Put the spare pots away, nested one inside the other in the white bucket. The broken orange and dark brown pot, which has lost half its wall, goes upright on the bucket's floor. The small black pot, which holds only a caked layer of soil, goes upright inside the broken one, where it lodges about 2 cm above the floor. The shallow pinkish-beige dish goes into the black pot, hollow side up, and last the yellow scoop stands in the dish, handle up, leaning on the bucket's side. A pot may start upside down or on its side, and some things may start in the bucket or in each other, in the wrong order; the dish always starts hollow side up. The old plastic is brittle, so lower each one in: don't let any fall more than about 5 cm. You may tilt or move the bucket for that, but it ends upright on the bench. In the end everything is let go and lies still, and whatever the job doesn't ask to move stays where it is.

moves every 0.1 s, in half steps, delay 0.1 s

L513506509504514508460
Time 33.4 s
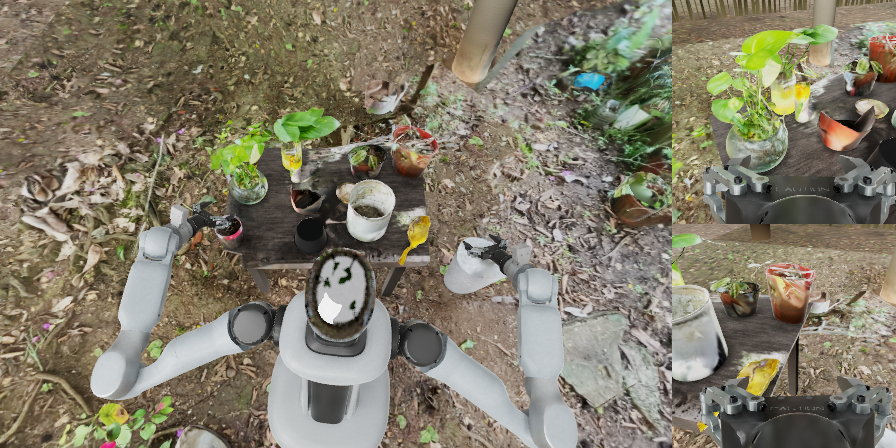C563 R631782382478560577597502526101e630740236 L410778408537556574589501455101e376741264

L527512516507526516460
L531518520507530520461
L529516520509530519480e483468543
L529516518507530518491e485470545
L527514520507530520500
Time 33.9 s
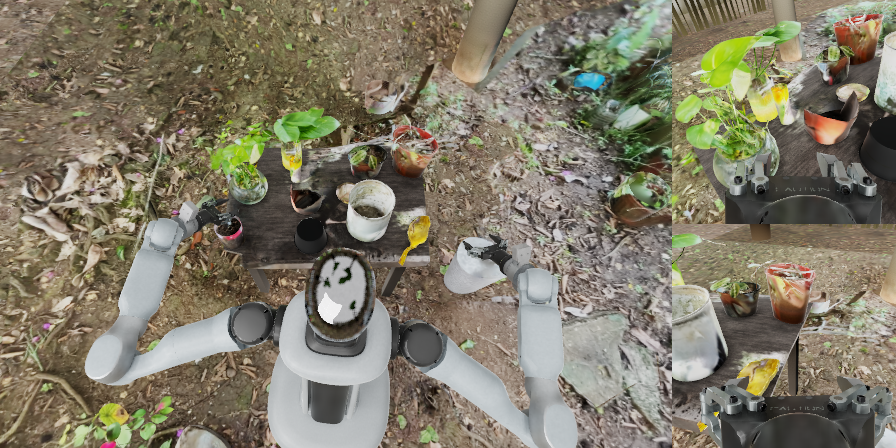C563 R631782382478560577597502526101e630740236 L418781412547557567572519433053e372736274

L527514522509530519500
L527514520509530517500
L527516520509530517500
L527516520509530519500
L529518518507530520500
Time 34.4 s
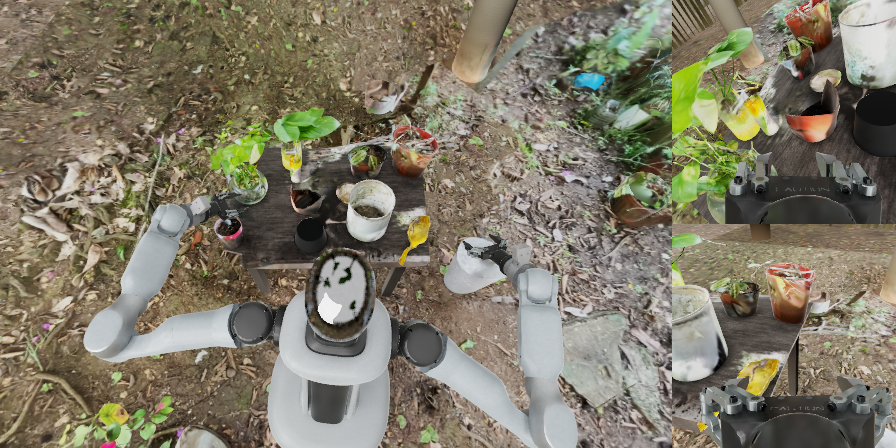C563 R631782382478560577597502526101e630740236 L426784418554560558545537419053e369732287

L529518520507530520500
L527518520509530519500
L527516520509530519500
L527518520507528520500
L529516520507528518500
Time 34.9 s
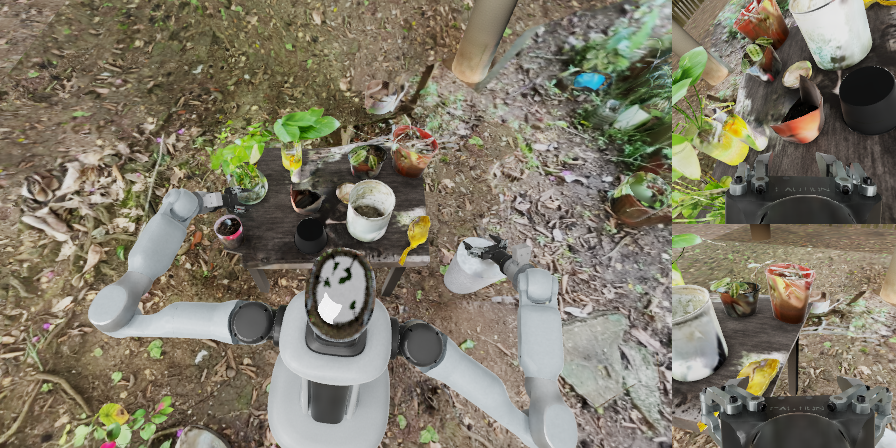C563 R631782382478560577597502526101e630740236 L433788423558565549517549415053e369729300

L529516518507530518500
L527518520509530519500
L527518520509530519500
L527518518507530520500
L527516520507530520500
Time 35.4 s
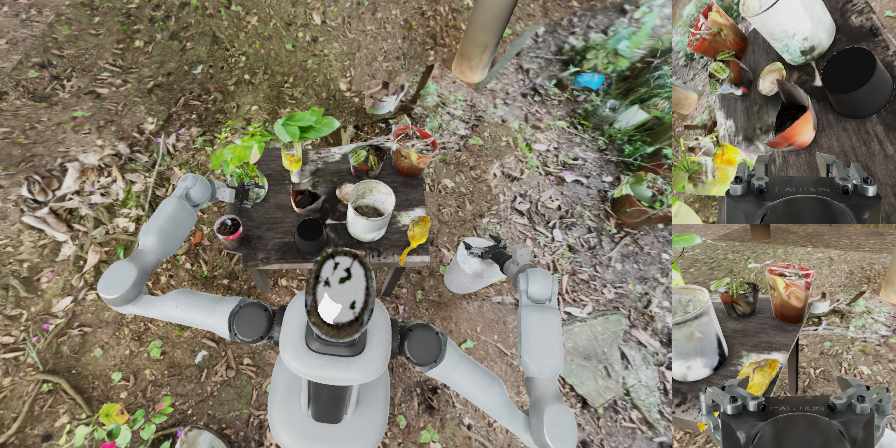C563 R631782382478560577597502526101e630740236 L442792428558573537480557420053e372726317

L527516520509530519500
L527516520509530519500
L527516520507530520500
L527516522507530520500
L527516522509530519500
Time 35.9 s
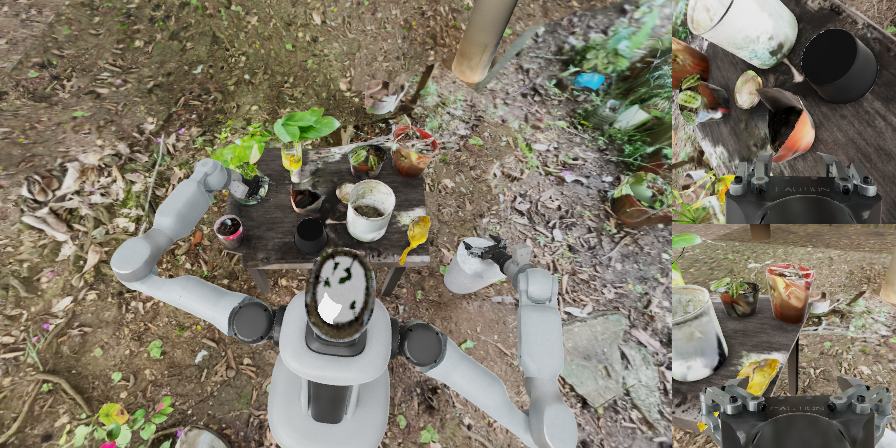C563 R631782382478560577597502526101e630740236 L450795433553580528449557436053e377723331

L527518520509530519500
L529516520509530519500
L529516522509528519500
L529516522509528517500
L529516520507530518500
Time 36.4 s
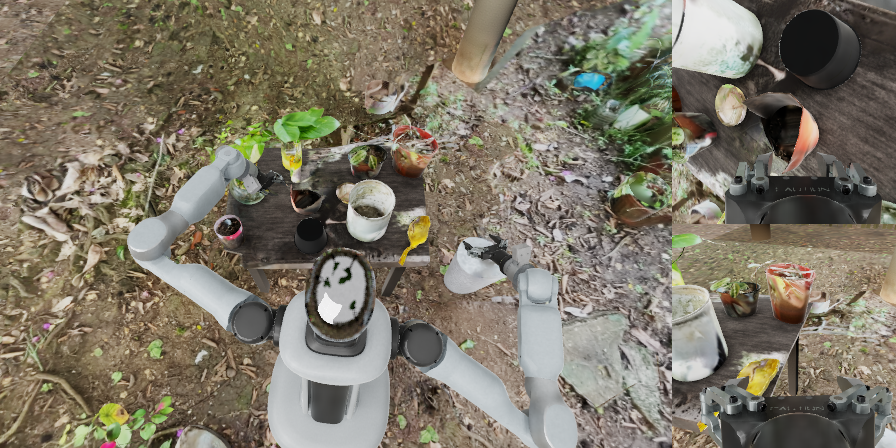C563 R631782382478560577597502526101e630740236 L457799438546586522426551456053e384721343

L527516520507530520500
L527514522509530519500
L529514522509530519500
L529516520509530519500
L529516520509530517500
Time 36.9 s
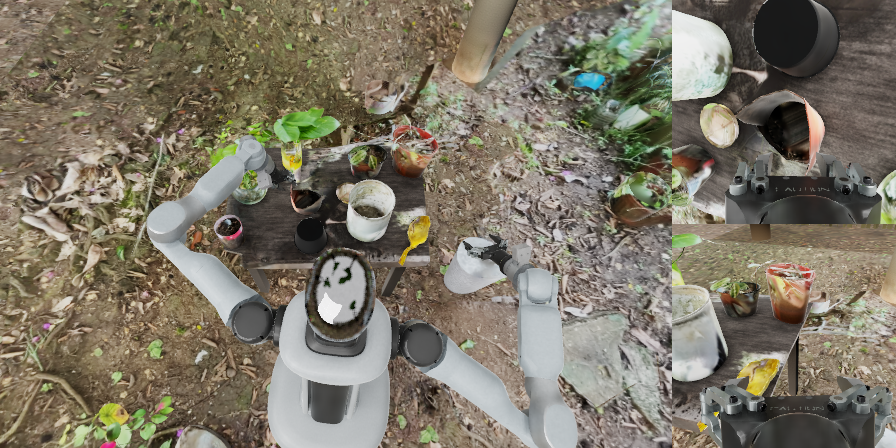C563 R631782382478560577597502526101e630740236 L465803444534592517408536487053e396715356

L529516520509530517500
L527512522509530519500
L515514521510530525500
L509522521508528526500
L517518519507526520500e586454527
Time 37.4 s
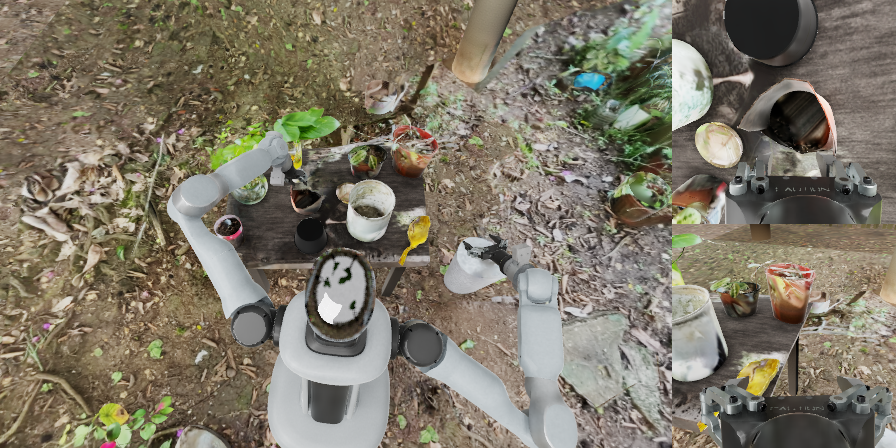C563 R631782382478560577597502526101e630740236 L473806449525595517404522514053e413699365

L513510519509522517500
L511508515507518514500
L508506507502510506500
L506504506502508504500e540480506
L504506508502510508500e548476505
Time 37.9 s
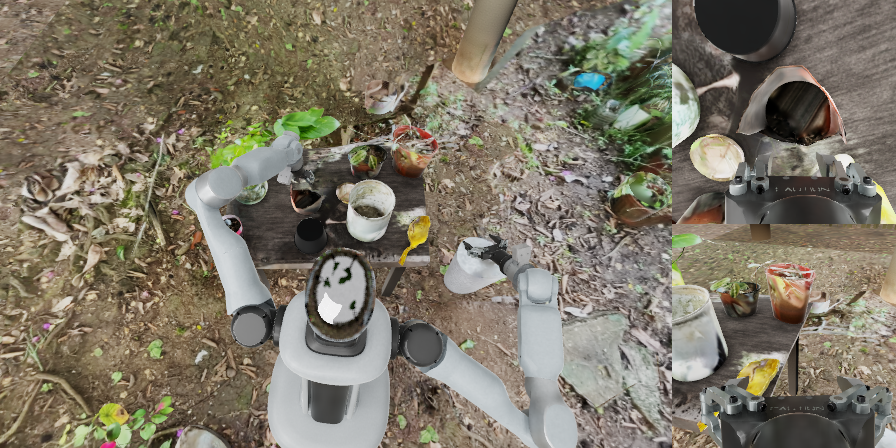C563 R631782382478560577597502526101e630740236 L477809452517597519406511531053e428693370

L507504512505512510500
L507504512504510508500
L508506507502510508500e538490506
L510504505502508506500e542484503
L500500506
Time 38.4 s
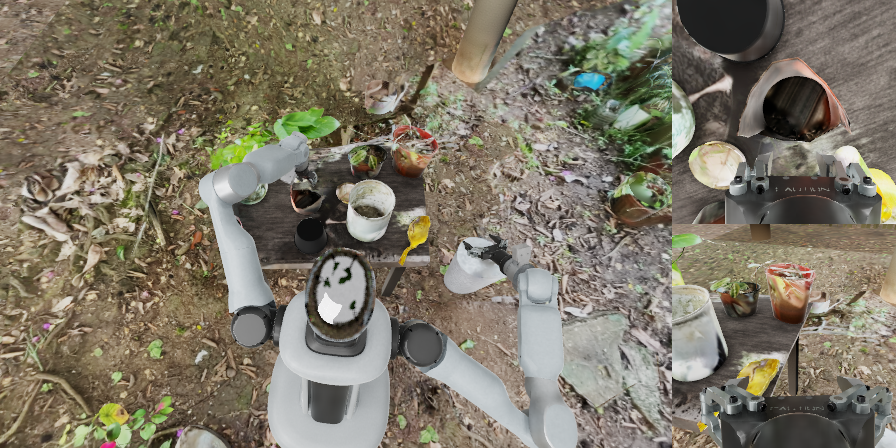C563 R631782382478560577597502526101e630740236 L480810454513597520409504540053e436690371

L496500504
hold
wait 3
L498530500
L498560500
L498574496
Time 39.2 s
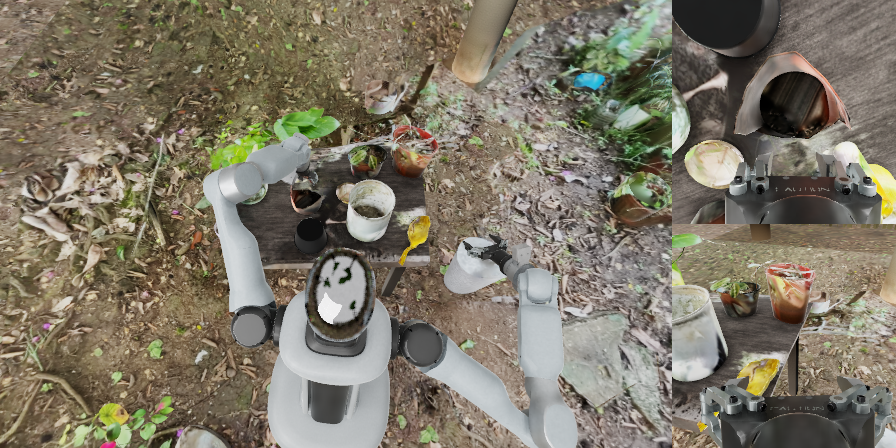C563 R631782382478560577597502526101e630740236 L480813455512597521409502541053e439691372

L498568500
L498566502e519536519
L498564500e519534517
L498538500
L498530502
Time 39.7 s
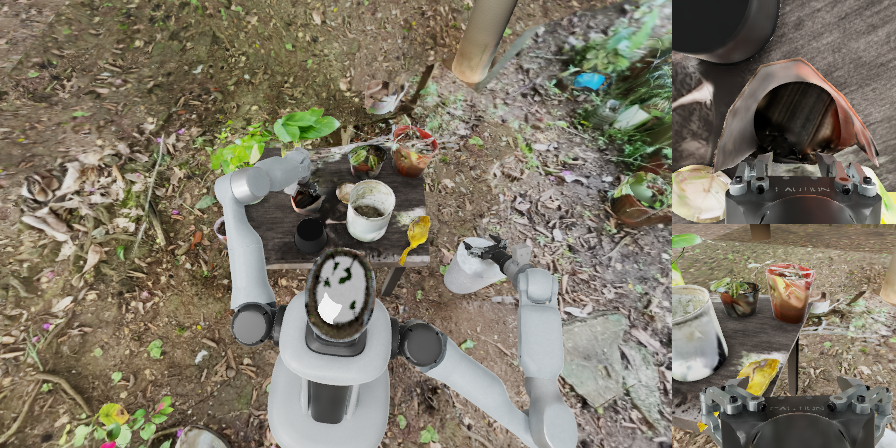C563 R631782382478560577597502526101e630740236 L480832454512597520409502541053e442701377

L498532504
L500536498
L498526500
L500512502
L500512500
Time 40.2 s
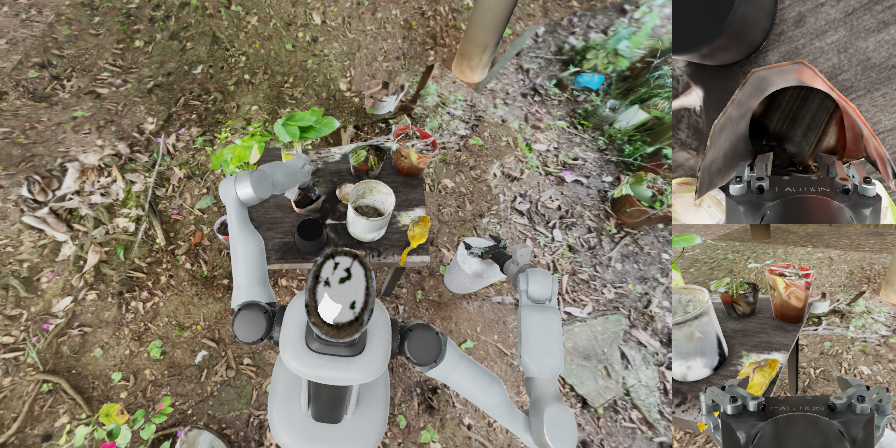C563 R631782382478560577597502526101e630740236 L480838455512597521409502541053e443706378

L500512502
L498516500
L500514502
L500514500
L500514500
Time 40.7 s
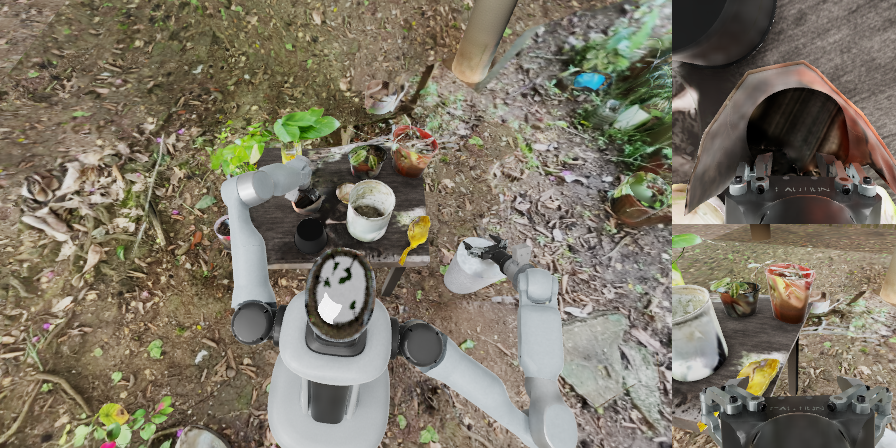C563 R631782382478560577597502526101e630740236 L480841455512597521409502541053e443708379

L498508500500500500540
L498502500500500500540
L498502498500500500538
L500502500500500500520
L498502498500500500518
